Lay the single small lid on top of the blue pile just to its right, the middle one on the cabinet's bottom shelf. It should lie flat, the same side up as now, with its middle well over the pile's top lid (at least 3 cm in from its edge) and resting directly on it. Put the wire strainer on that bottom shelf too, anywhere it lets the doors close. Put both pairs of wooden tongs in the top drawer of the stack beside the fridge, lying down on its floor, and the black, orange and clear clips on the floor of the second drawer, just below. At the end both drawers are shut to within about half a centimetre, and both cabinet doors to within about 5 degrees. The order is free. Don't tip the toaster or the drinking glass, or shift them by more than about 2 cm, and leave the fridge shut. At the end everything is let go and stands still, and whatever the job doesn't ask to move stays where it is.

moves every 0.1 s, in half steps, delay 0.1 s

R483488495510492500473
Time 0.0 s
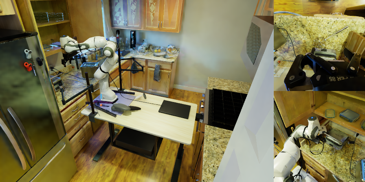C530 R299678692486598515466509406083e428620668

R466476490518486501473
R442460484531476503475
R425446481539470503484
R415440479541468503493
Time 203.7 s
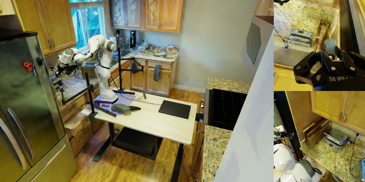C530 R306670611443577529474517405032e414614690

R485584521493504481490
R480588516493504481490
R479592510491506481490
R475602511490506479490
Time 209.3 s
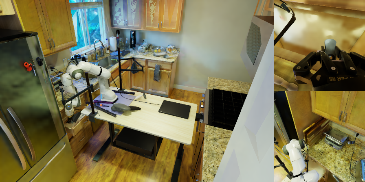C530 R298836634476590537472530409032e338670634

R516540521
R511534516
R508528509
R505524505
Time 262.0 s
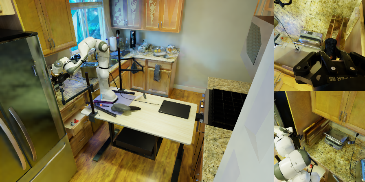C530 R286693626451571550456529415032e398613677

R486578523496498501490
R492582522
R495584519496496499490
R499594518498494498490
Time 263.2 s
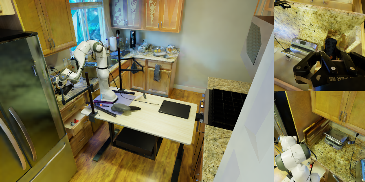C530 R286729628451574546465532412032e386614672

R530576507499490496490
R535576504499488496490
R541578501501486496490
R548586497501484496490
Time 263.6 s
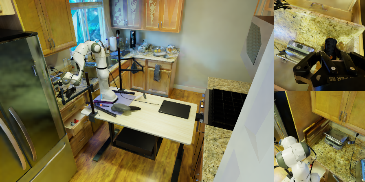C530 R290740628450575544471534410032e381615670

R545572500501488496490
R543576500501488494490
R540578499501488494490
R542588498501488494490
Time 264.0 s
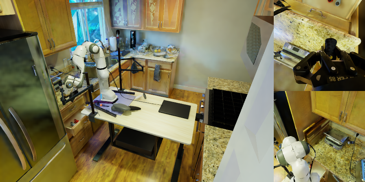C530 R295750627450575543478536410032e378617667

R537576501501490494490
R535582502501492492490
R533586500503492491490
R531592501503492491490
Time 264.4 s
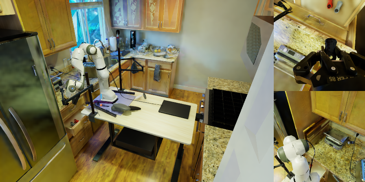C530 R300762626450576541485539409032e370620663

R524578498503494491490
R518584497503494491490
R510588498504496489490
R506598499506496489490
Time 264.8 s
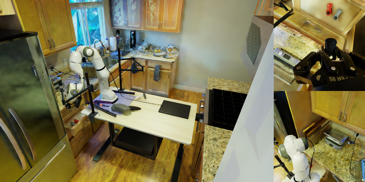C530 R303774626452577542491543410032e363625659

R504584501504498491490
R496588503506500491490
R489590506506502491490
R483596507510504490490
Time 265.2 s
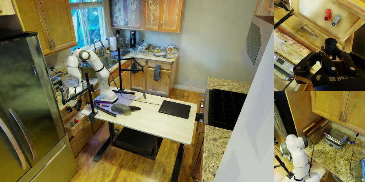C530 R304785625455578543494545411032e355632654

R485580509509504492490
R480582512512504490490
R474584515514504487490
R469588518516504485490
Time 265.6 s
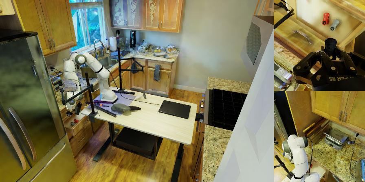C530 R302798626461579547494549413032e345643649

R475574517514504487490
R483576528516506485490
R488578537516508485490
R492584546517508483490
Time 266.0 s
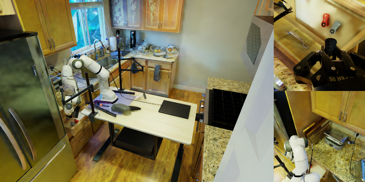C530 R298810628466578552496554416032e339653646

R493568540516506485490e463568497
R503562552516506485490e466560502
R511558563516506485490
R520556576515506483490
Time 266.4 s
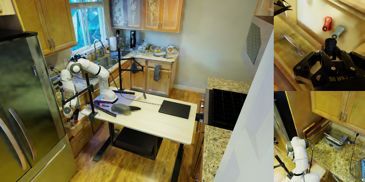C530 R297821634472576559497560420032e334663644

R518542564512506486490
R523534571512504486490
R528526578512502488490
R534522589512502488490
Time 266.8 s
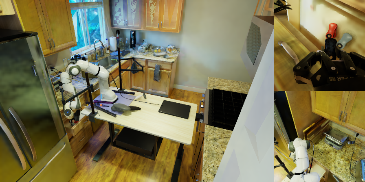C530 R300828642478574563499565424032e330670646

R532514577510502488490
R535512583510500488490
R538512585508500486490
R543514594508498486490
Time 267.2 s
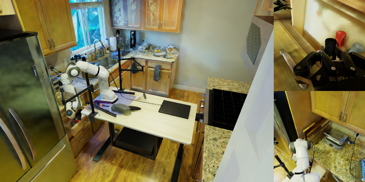C530 R304832651482572567500568427032e329673647

R536510577506498489490
R537522560499498484490
R534530543493500483490
R533534535491500481490
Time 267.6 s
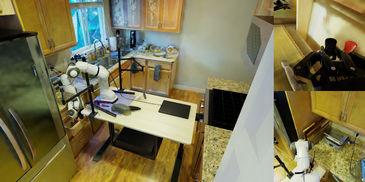C530 R309836662486570570504571430032e327676649

R526528530491500483490
R522526522489500484490
R517524513489500486490
R514522510490500488490
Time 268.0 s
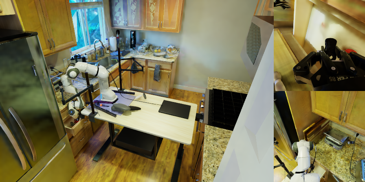C530 R313840665492573568508568427032e325678652

R511520506490500488490
R511520506490500490490
R511520506490500490490
R511520506490500490490
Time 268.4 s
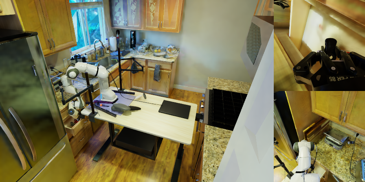C530 R314844665495576565511565425032e323680654

R509514506492500489490
R507508507493500493490
R505504505495500495490
R505500505495500495490
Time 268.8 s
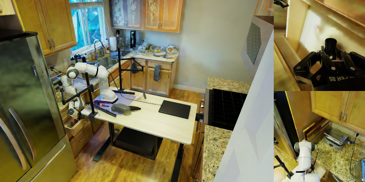C530 R314846666498577563512563424032e322682655

R505498503495500497490
R507498505
R505498505
R505496507
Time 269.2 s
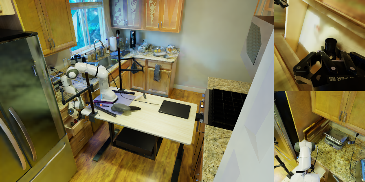C530 R314846665498578562513562423032e322682656

R505494507
R505494505
R502494502
R498492500
